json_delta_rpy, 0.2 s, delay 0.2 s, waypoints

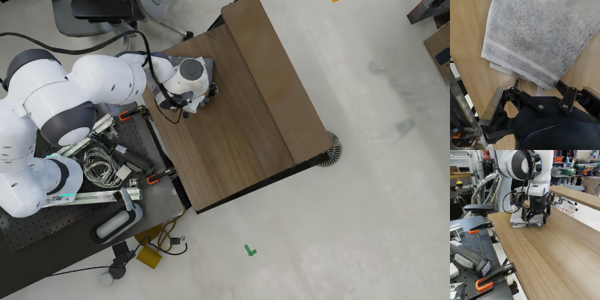R 563 92 8, 0 0 -100, 100 0 0, 90. Camera 511 -268 1326, 5 11 -99, 92 -39 0

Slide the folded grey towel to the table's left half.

{"arm": {"position": {"x": -2.3, "y": -31.5, "z": 60.0}, "rotation": {"roll": 0.3, "pitch": 0.0, "yaw": 0.2}}}
